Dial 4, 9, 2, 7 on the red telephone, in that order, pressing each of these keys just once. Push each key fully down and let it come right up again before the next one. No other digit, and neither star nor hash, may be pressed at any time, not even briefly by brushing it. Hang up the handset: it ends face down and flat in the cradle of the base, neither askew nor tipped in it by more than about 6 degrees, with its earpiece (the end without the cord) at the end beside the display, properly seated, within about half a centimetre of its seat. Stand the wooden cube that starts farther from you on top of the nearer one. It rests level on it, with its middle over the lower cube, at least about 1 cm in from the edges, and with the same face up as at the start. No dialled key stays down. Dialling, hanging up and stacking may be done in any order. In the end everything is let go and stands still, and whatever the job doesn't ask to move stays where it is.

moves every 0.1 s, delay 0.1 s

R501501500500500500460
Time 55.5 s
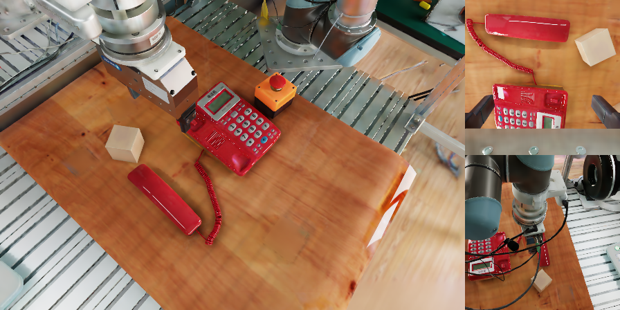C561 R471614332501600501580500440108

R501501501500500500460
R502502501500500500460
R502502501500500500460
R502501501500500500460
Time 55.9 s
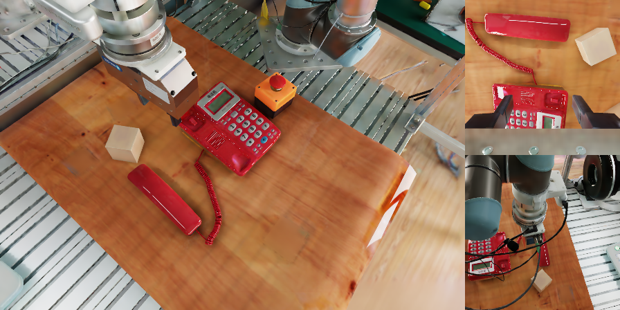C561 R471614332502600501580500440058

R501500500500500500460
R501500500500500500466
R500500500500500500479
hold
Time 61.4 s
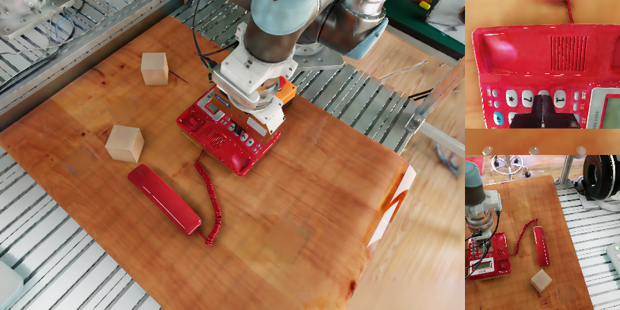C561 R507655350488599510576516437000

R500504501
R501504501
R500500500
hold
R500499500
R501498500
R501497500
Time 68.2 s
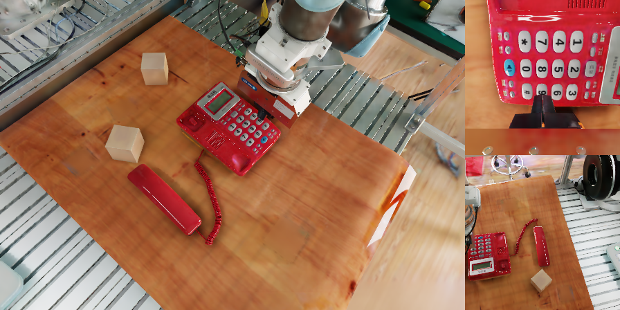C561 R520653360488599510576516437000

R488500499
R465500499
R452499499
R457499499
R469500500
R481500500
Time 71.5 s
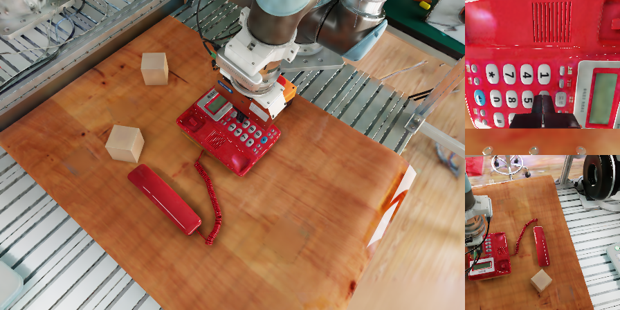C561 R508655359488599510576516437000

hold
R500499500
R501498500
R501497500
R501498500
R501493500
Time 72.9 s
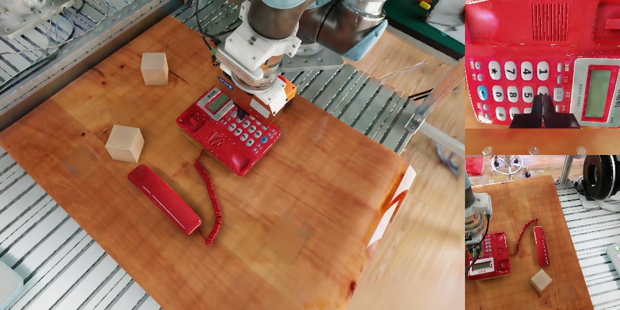C561 R509652359488599510576516438000

R502502489
R506507467
R509511456
R508510460
R506508471
R504505483
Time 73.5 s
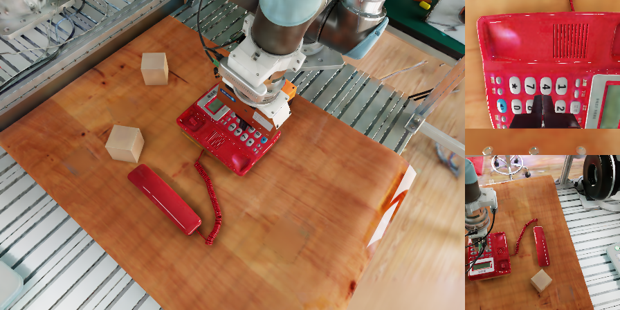C561 R510653351488599510576516437000

R502503491
R501502496
R500501498
hold
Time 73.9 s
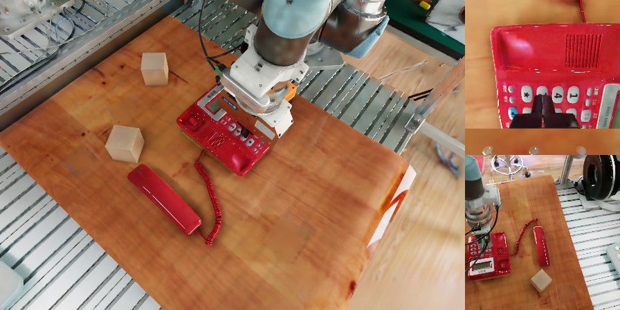C561 R511654348488599510576516437000

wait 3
R500501502
R500502501
R500502501
R501503501
R501504501
R501503501
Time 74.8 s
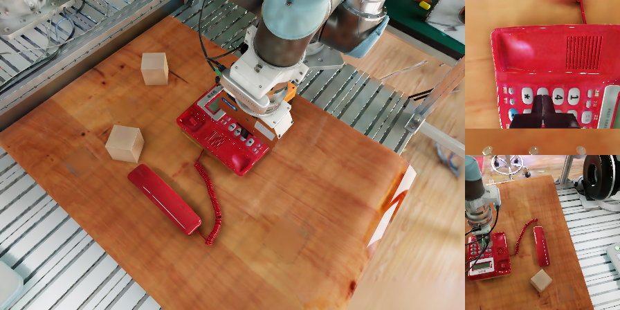C561 R511654348488599510576516437000

R501504501
R501504501
R500505501
R500505501
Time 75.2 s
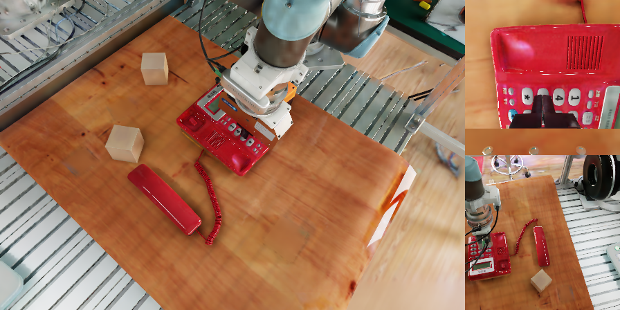C561 R511655348488599510576516437000

R500505501
R501505501
R501505501
R501504501
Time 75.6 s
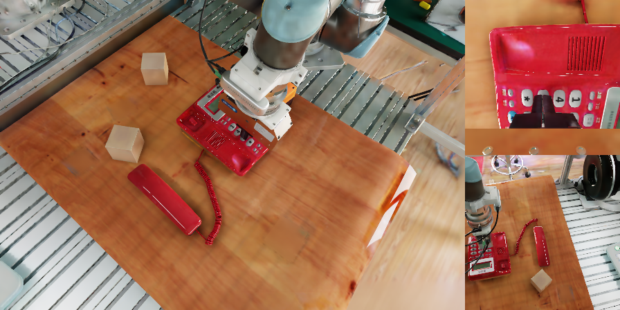C561 R511656348488599510576516437000

R501504501
R501504501
R501504501
R501504501
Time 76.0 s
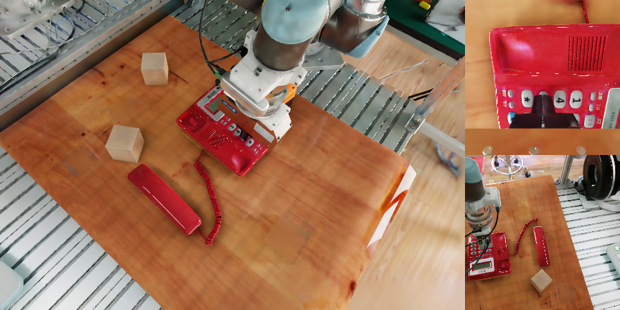C561 R511656348488599510576516437000

R500500500
hold
R500499500
R501498500
R501497501
R501496501
R501497501
R501493500
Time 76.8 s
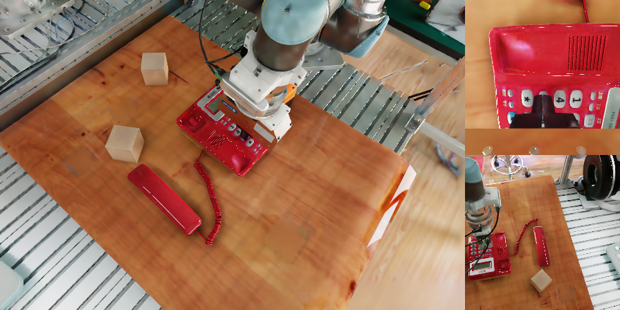C561 R511656348488599510576516437000

R500489499
R498481499499500500540
R496473499499500501540
R490469498498507500540
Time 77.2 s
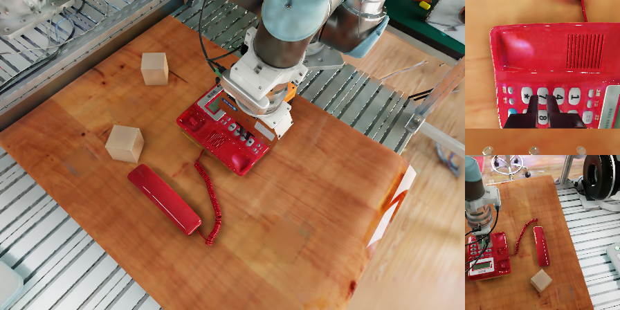C561 R511654348488599510577516438018

R483468498497514500540
R485475498498514500540
R488482499498511500539
R493489499499507500522
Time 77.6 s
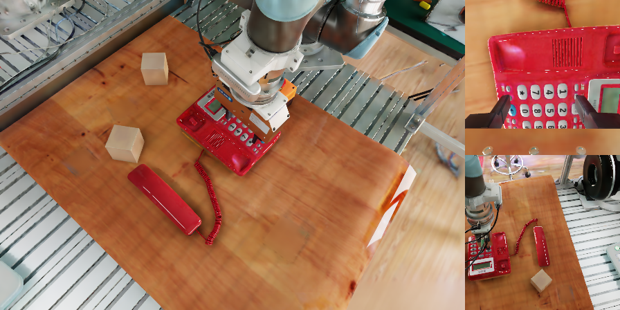C561 R508648348489599509571515432078

R496494500499503500509
R498496500
R498497500
R499497499
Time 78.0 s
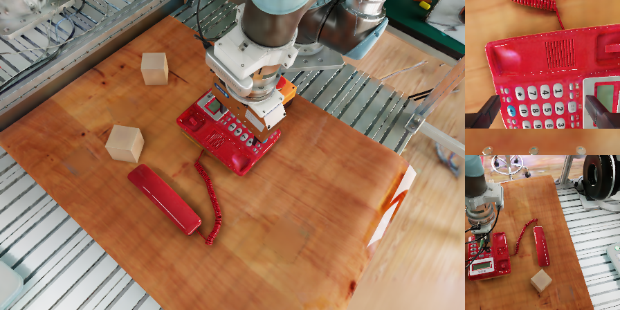C561 R507646348489599509569514429094

hold
hold
hold
hold
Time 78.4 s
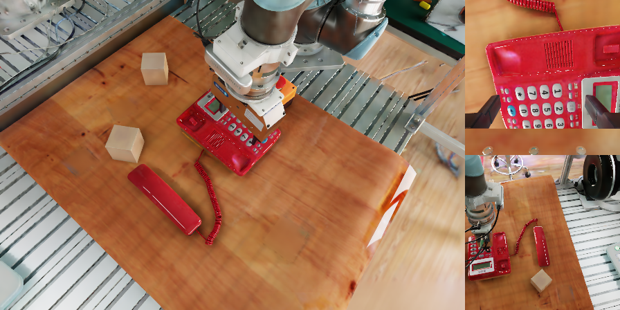C561 R506645347489599509568514428094

hold
R488500496500506499500
R455499486497521498500
R408500477494541497500
R358503475491561496500
R374504481492553497500
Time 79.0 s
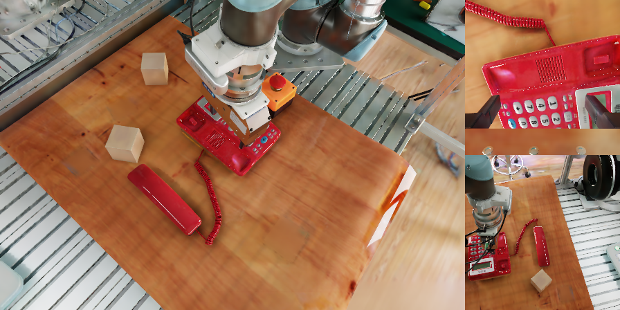C561 R497645344492599508557511419094

R351509491491560496500
R388509499494544497500
R380513508494546497500
R397513513495539498500
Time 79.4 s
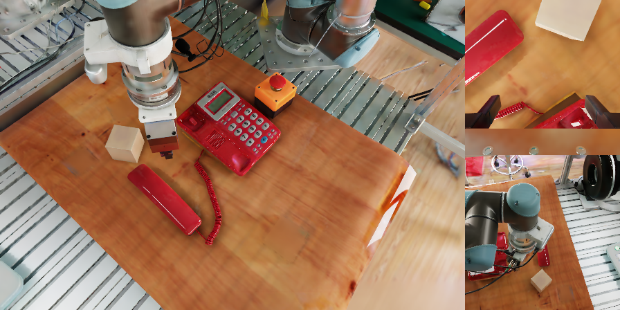C561 R465646340498600504515504401094

R423511512496529498500
R449508509497520499500
R472505506499511499500
R486503503499506500500
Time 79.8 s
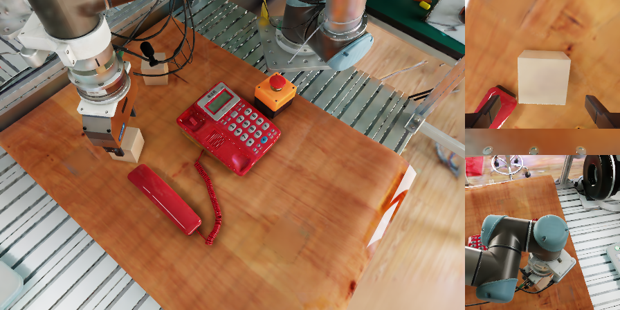C561 R445648343500600500488500401094

R493502501
R497501501
R498501500
hold
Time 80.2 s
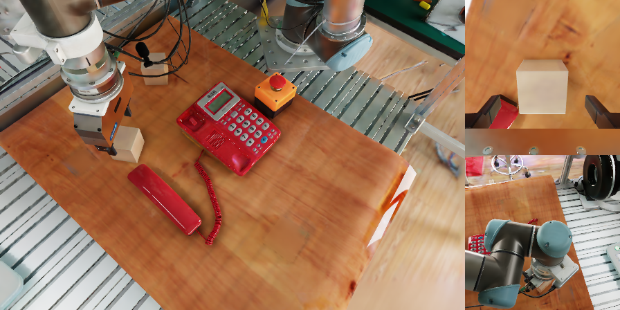C561 R442649343500600500485500401094

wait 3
R501501500
R501502500
R501503500
R501504500
R501504500
R501504500
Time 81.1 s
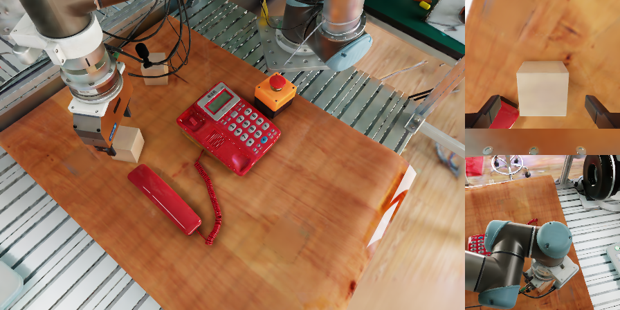C561 R442649343500600500484500401094

R501504500
R501503501
R501504501
R501504501
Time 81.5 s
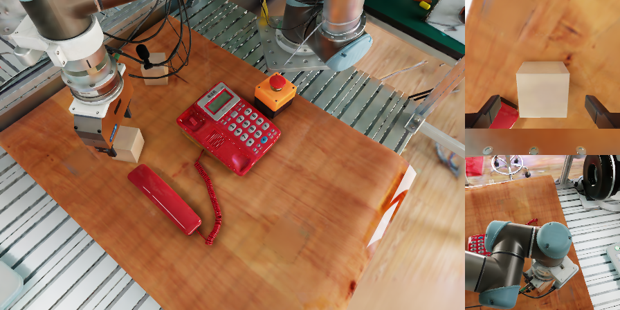C561 R442650343500600500484500401094

R501503501
R501504500
R500504500
R500503500
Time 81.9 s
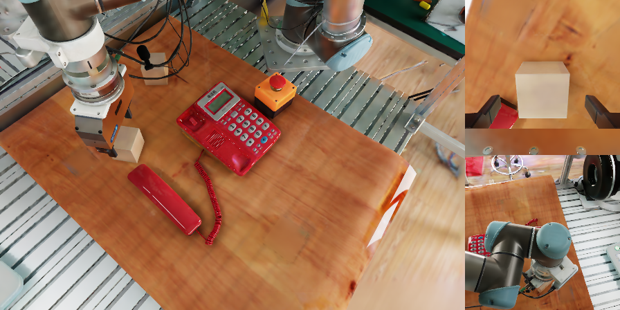C561 R442651343500600500484500401094

R500504500
R501504500
R501503500
R501504501
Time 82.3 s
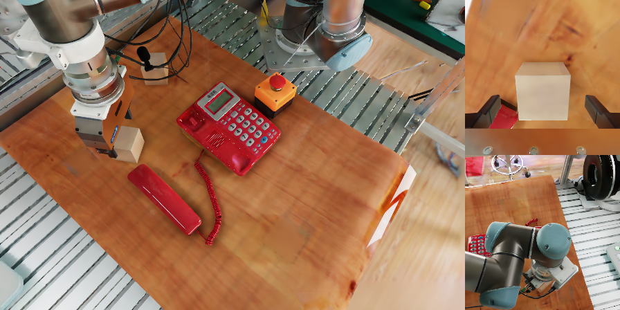C561 R442651343500600500484500401094

R501504501
R501503501
R500504501
R500504500
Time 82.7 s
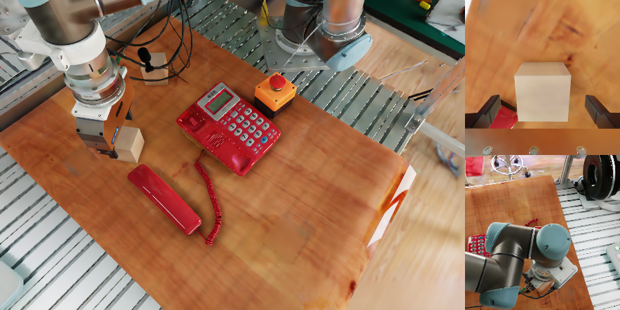C561 R442652343500600500484500401094

R500503500
R500504500
R501504501
R501503501
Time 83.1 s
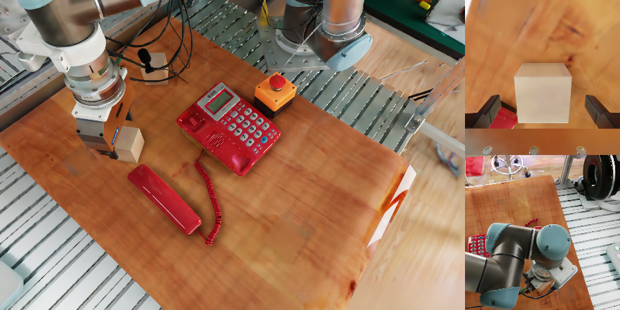C561 R442653343500600500484500401094

R501504501
R501504501
R500503500
R500504500501500499489
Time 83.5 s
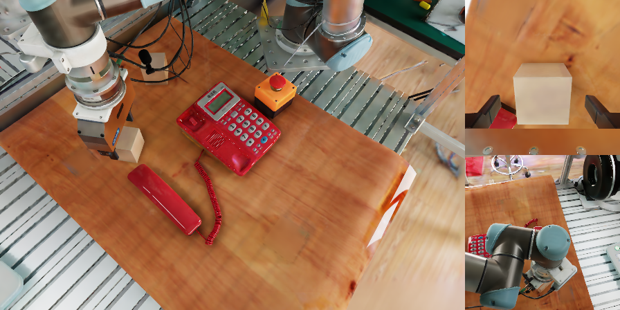C561 R442653343500600500484500401094

R500504500501500499489
R500503500500500500492
R500502500
R500503500
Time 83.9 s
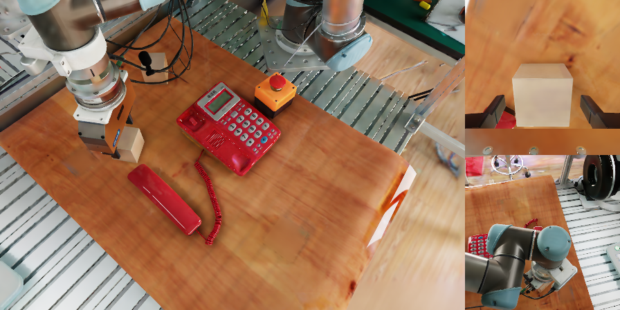C561 R442654343500600500484500401083

R500503501
R501503501
R501503501
R500502501
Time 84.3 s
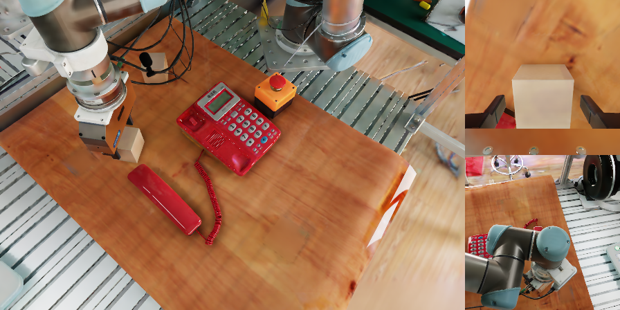C561 R442655343500600500484500401083

R500502500
R500502500
hold
R500502501
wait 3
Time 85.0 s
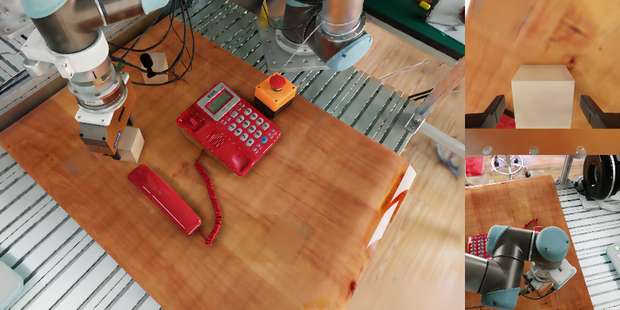C561 R442656343500600500484500401083

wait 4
R500500499500500500462
R500500499500500500462
R500500499500500500474
R500499500500500500486
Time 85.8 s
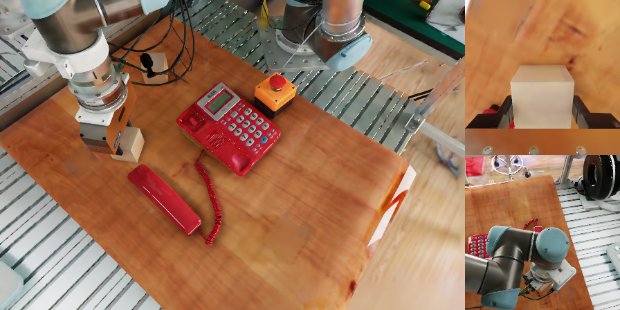C561 R442656343500600500484500401060

R500499500500500500486
R500499500500500500486
R500495500
R500491500
R500481500
R500471501
R501465507500493500490
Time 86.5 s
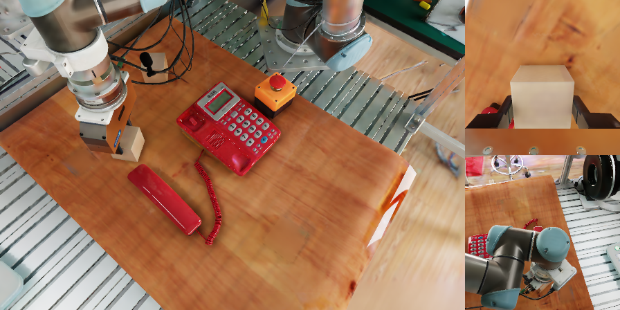C561 R442655343500600500484500401060

R502462513500487500490
R503463520500488500490
R503465525500490500490
R503474521500494500490
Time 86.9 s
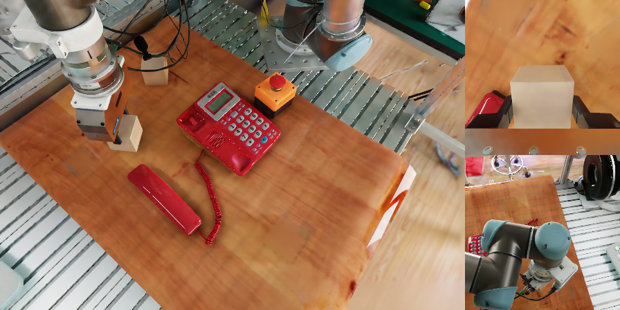C561 R443647346501600500492500400060

R502482515500497501490
R501489509
R500493505
R500497503
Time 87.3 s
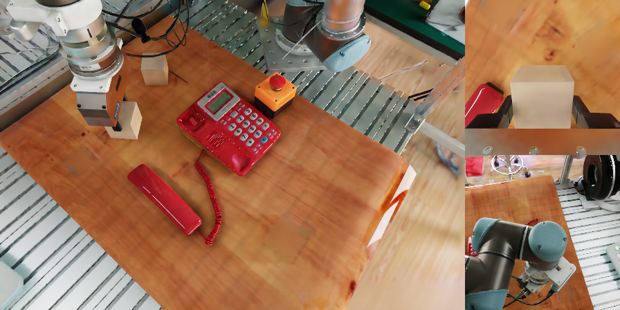C561 R444642350500600500495500400060

R500498502
hold
hold
hold
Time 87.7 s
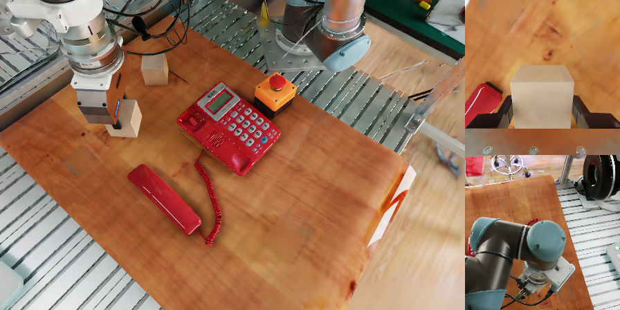C561 R444641350500600500496500400060

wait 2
R499498512
R499494545500497499490
R502489587500495499490
R510486625500492500490
R511488608500494500490
R522491617500493500490
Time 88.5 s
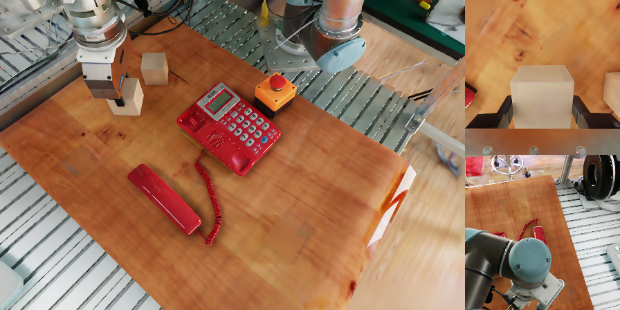C561 R443639368500600500499500400060

R529495609500493500490
R529498593500494500490
R523499566500495500490
R516500540
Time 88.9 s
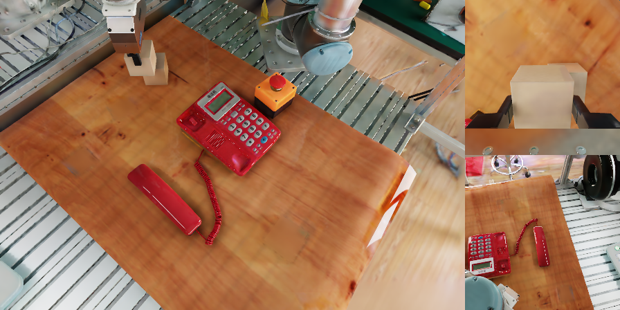C561 R449637394500600500505500400060

R509501521
R505501510
R502501505
R501500502
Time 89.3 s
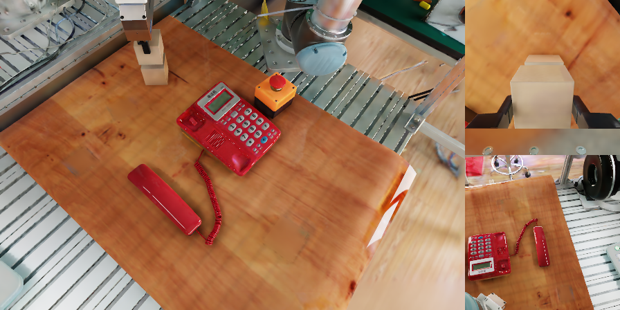C561 R452637401500600500507500400060

hold
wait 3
R499505499
R499509500
R499511500
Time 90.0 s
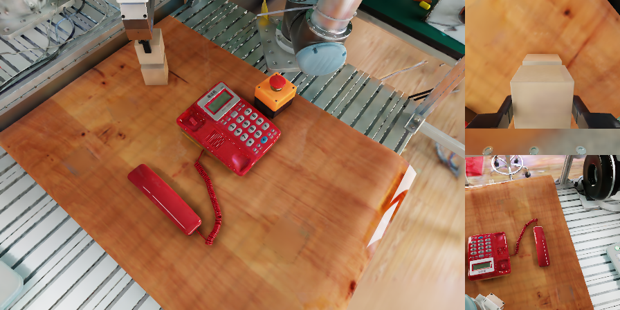C561 R452637402500600500507500400060

R499512500
R500510500
R500508500
R500506500
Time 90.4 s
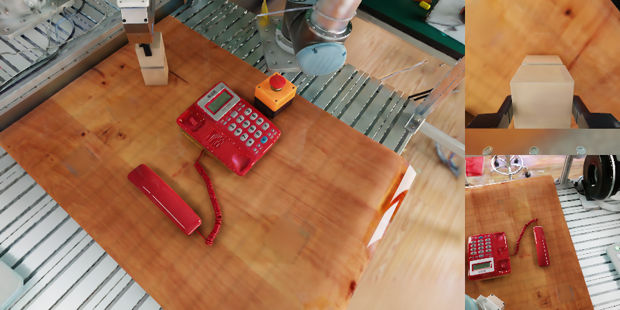C561 R452639402500600500507500400060

R500505500
R499503500500500500524
R499502500500500500524
R499502500500500500519
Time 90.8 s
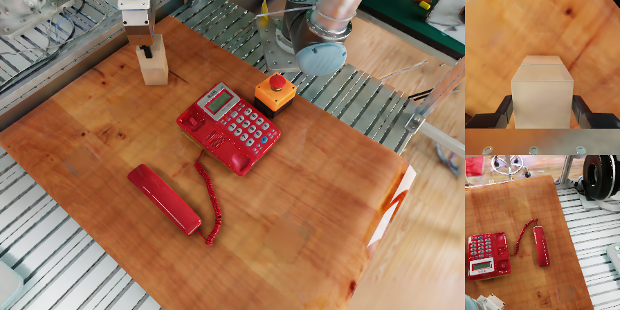C561 R452640402500600500507500400063

R500501500
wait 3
R500495500
R500490500
R500477499
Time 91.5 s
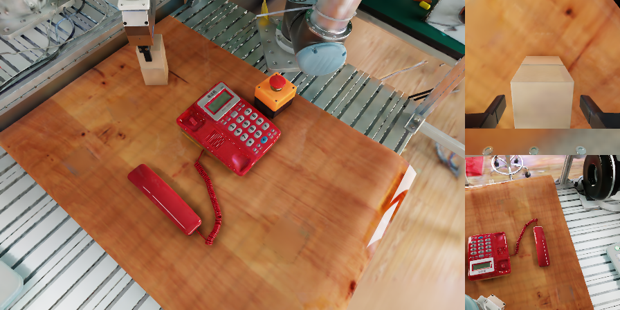C561 R452641402500600500507500400082

R499465499
R501459491500507500500
R502457483500514500500
R502467483500513500500
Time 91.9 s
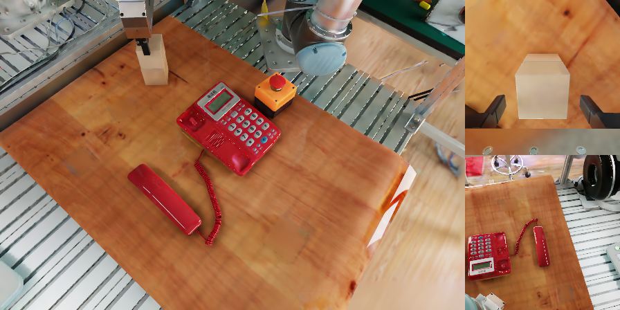C561 R452636402500600500507500400082

R502477487500511500500
R501486491500506500500
R501492495500503500500
R500495497
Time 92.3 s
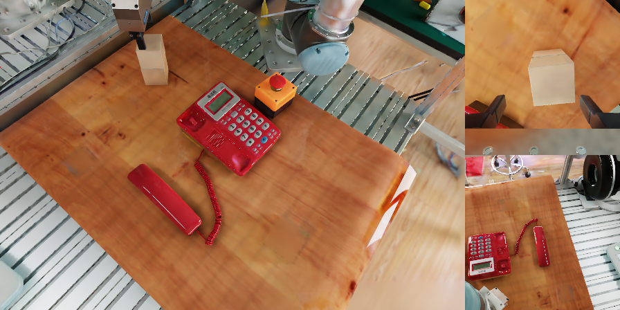C561 R452628398501600500496500400082

R500497498
R500498499
hold
hold
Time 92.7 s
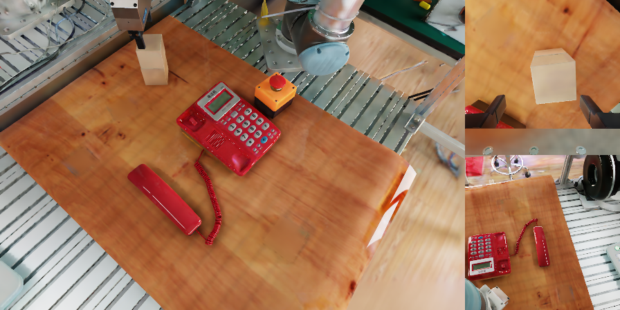C561 R452627398500600500495500400082

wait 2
R500501498
R498502493500502500500
R496504484500504500500
R493506472500508501500
R490508460500511501500
R489511447500513501500
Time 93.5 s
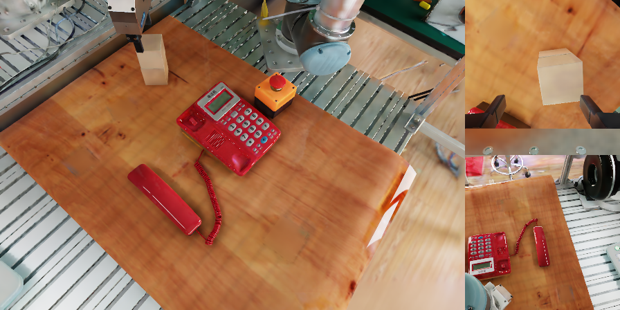C561 R452628394500600500492500400082

R490514436500516500500
R492517425500518500500
R495520416500520500500
R500523408500521500500
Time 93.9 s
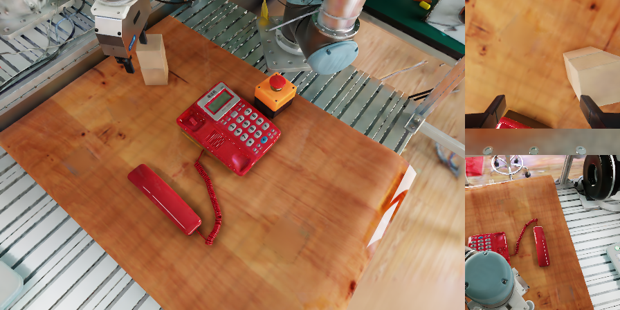C561 R449631380500600500480500402082

R505526402500522500500
R511529398500522500500
R517531396500523500500
R524532396500522500500
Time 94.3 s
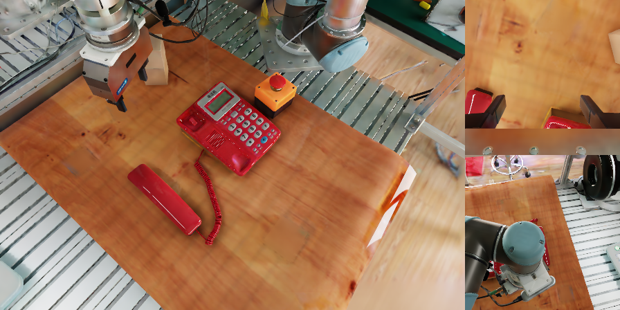C561 R450637357500600500463500407082

R529532399500522500500
R533532404500521500500
R536531412500519500500
R536529422500517500500
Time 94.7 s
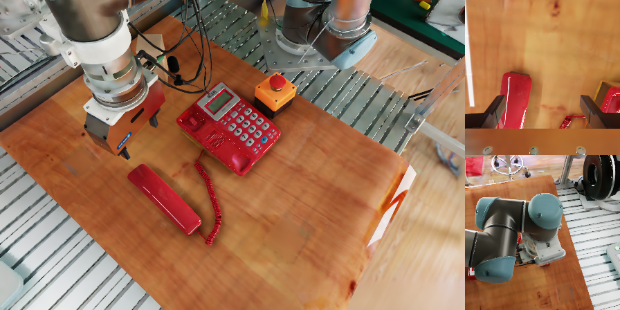C561 R457644333500600500446500416082

R534526433500515500500
R529522446500512500500
R522516461500509500500
R515511475500506500500
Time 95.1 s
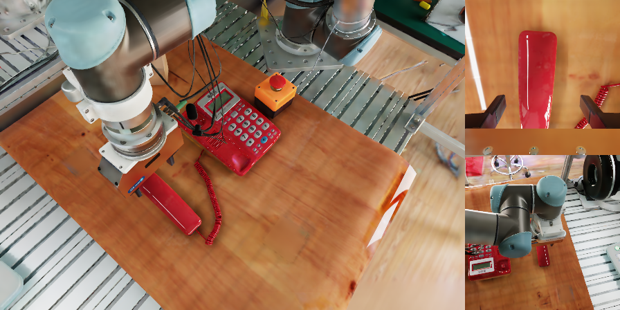C561 R465651316500600500436501423082

R508506486500503500500
R504503493
R502502497
R501501498
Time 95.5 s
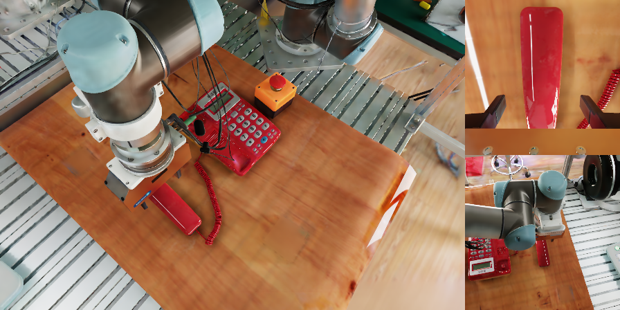C561 R468652312501600500433501425082

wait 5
R499501500
R499502500
R499503501
R500503501
R500503501
R500504501
